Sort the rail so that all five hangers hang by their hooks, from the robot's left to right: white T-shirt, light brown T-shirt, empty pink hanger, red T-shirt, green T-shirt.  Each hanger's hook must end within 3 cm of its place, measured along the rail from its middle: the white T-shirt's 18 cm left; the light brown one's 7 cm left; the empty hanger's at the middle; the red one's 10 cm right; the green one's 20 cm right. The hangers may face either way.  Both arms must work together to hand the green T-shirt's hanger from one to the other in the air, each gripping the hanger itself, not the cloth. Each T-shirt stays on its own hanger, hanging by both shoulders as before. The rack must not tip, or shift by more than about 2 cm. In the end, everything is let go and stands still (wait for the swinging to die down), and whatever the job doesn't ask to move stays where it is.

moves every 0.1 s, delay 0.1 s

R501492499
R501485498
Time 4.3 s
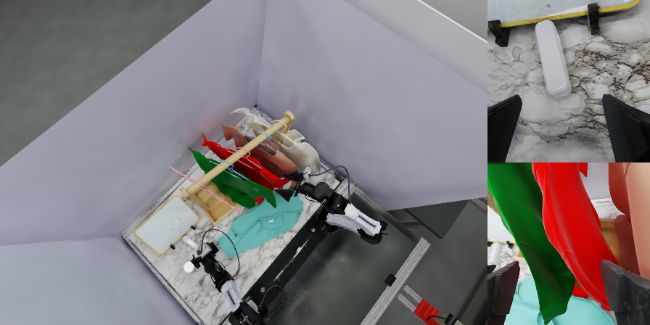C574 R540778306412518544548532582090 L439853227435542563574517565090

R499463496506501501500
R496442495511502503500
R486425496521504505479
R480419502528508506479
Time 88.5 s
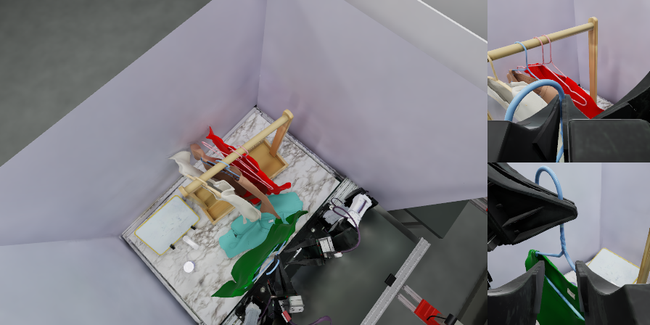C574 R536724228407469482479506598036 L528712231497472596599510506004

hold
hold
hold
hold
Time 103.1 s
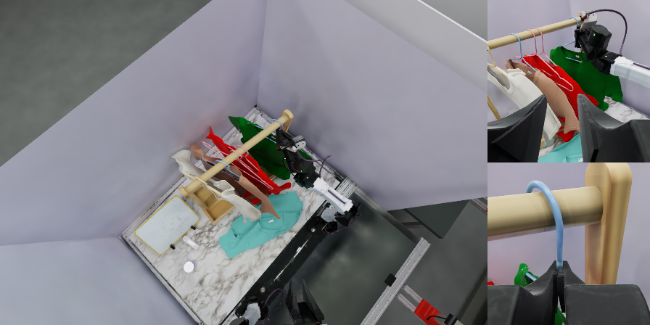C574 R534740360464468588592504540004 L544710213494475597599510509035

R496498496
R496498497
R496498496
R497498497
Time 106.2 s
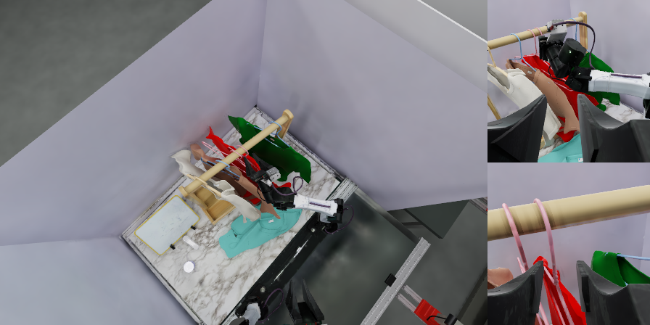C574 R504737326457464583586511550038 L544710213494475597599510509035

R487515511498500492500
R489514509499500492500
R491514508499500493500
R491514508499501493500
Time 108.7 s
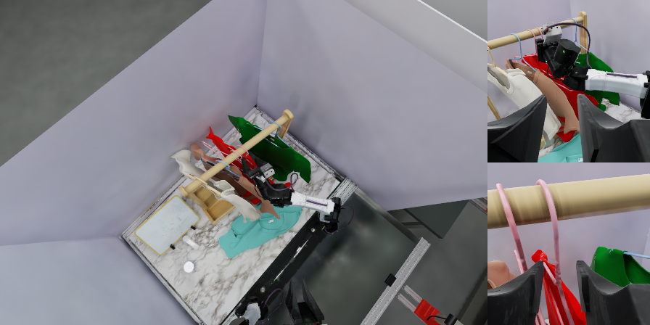C574 R500741330453468583586506551038 L544710213494475597599510509035

R500499500500500500473
R499499499500500500473
R499499499500500500470
R498500499500500500488
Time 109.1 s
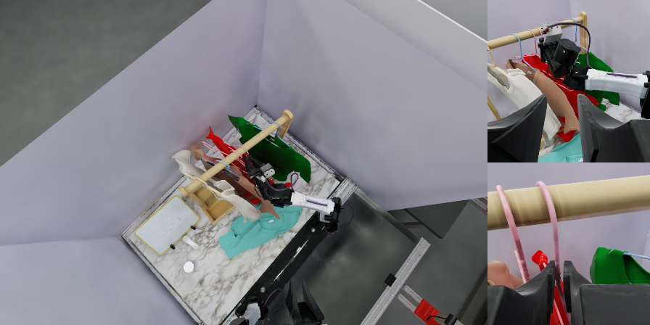C574 R500741330454468582586507551009 L544710213494475597599510509035

R498502499499500499495
R498502499
R498498499
R498494499
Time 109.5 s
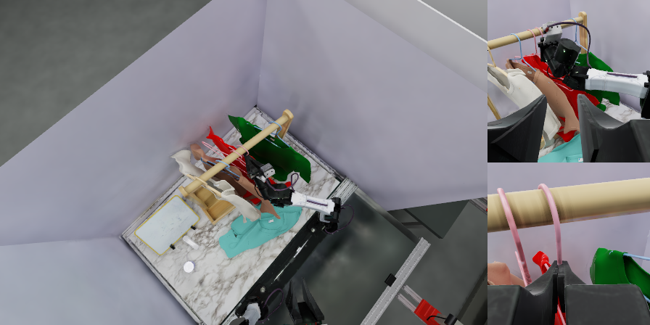C574 R500741330453468582586506551004 L544710213494475597599510509035

R499495499
R500496499
hold
hold
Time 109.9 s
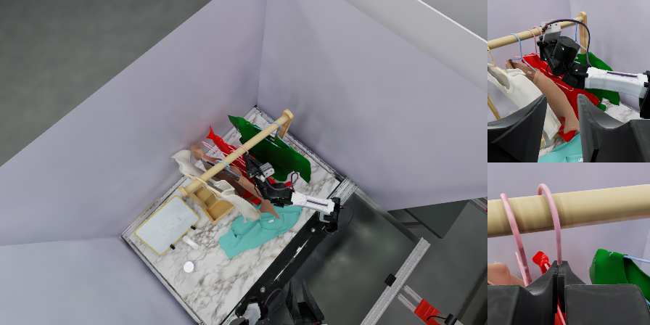C574 R500740330453469582586505551004 L544710213494475597599510509035

R501498499
R501497499
R501497499
R500498499
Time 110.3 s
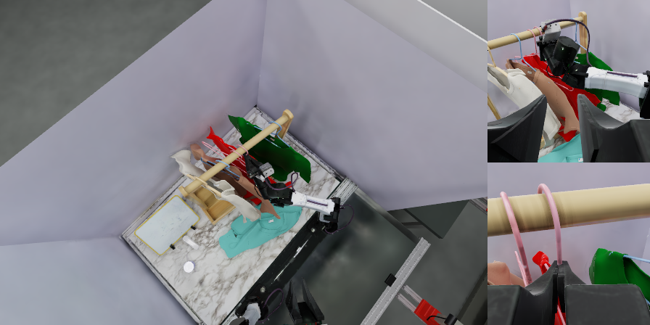C574 R500740330453469583586505551004 L544710213494475597599510509035

hold
hold
hold
hold
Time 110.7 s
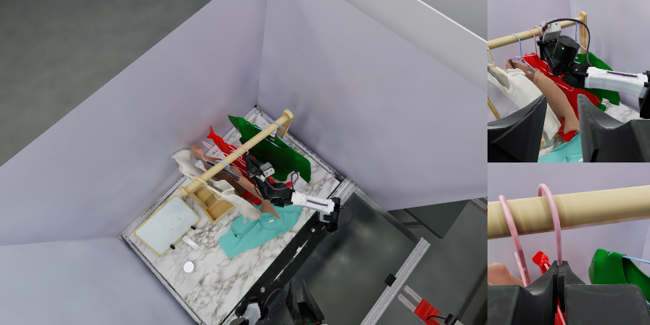C574 R500739330454469583586506550004 L544710213494475597599510509035

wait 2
R504498501
R507497503500498501497
R514496508500495501497
R522495512500492500497
R532495519500489500497
R540495523500487499497
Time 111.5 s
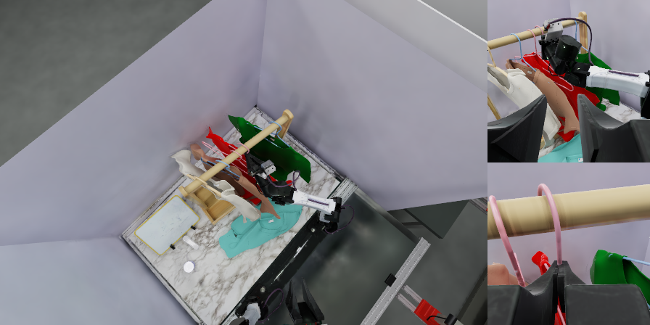C574 R502739333451469582585506553004 L544710213494475597599510509035

R536498520500486500497
R528501514500485500497
R515506505500486499497
R506509499499488499497
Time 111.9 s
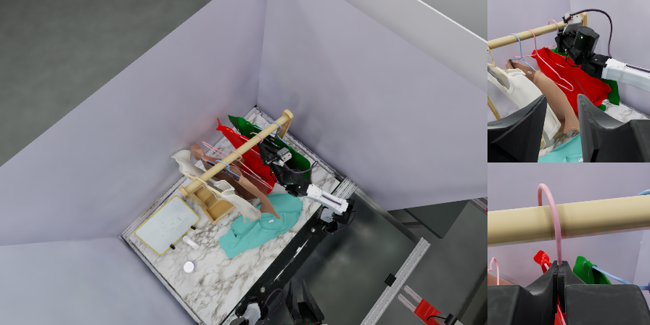C574 R514738343446469578581507558004 L544710213494475597599510509035

R501507494499490499497
R501506493499493500497
R502505495500496499497
R503504496500497499497
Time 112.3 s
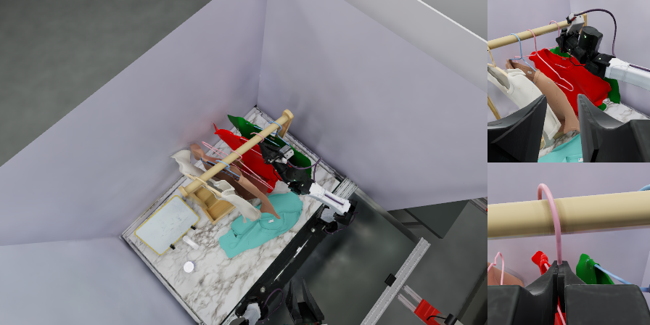C574 R514739343441469574576507564004 L544710213494475597599510509035

R504503497
R505503497
R505502498
R504500499
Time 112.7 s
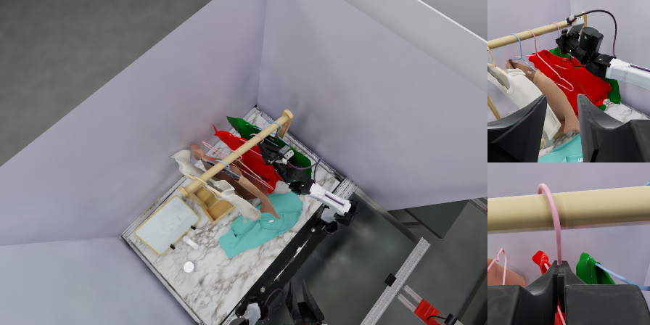C574 R514740342439470573575507566004 L544710213494475597599510509035

R503498499
R502498500
R502498500
R502498500
R502498500
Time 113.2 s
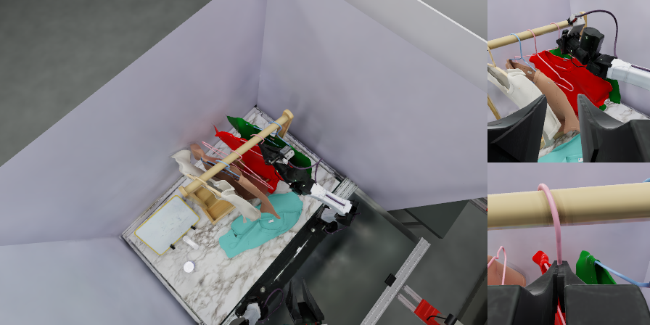C574 R515740342438470573575506566004 L544710213494475597599510509035

R501498500
R501498499
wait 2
R501499500500500501519
R501500499500500501519
R505498493500500501531
R508501488499500499516
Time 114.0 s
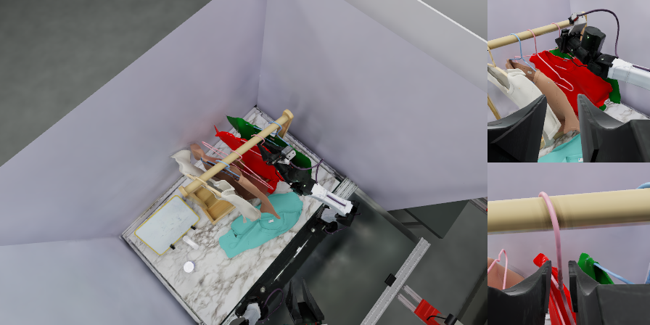C574 R516738341439468572575508566023 L544710213494475597599510509035

R517497472499500498510
R525492459498501497500
R533488449498501496500
R539485450498502494500
